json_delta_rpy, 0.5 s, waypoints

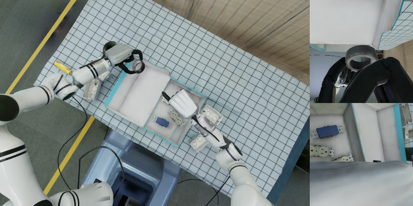R 430 27 173, -14 49 -86, 26 86 44, 77, tips -24 81 131, -36 143 142, -31 78 85, -43 79 67, -60 77 59. L 500 224 168, -2 -84 -54, 100 -2 0, 53, tips 12 87 127, 30 130 147, 30 81 88, 41 81 70, 55 84 57. Camera 346 61 905, 6 3 -100, 45 -90 0

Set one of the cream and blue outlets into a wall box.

{"right": {"position": {"x": 26.9, "y": -21.0, "z": -80.0}, "rotation": {"roll": -26.7, "pitch": -14.3, "yaw": 5.3}, "grip": 0.85, "thumb": {"thumb_x": 0.1, "thumb_y": 0.2, "thumb_z": -0.2}, "index": {"index_x": 0.0, "index_y": -0.3, "index_z": 0.0}}, "left": {"position": {"x": 23.7, "y": 134.3, "z": -15.8}, "rotation": {"roll": 26.2, "pitch": 0.1, "yaw": 17.0}, "grip": 0.04, "thumb": {"thumb_x": 0.0, "thumb_y": -0.1, "thumb_z": 0.1}}}
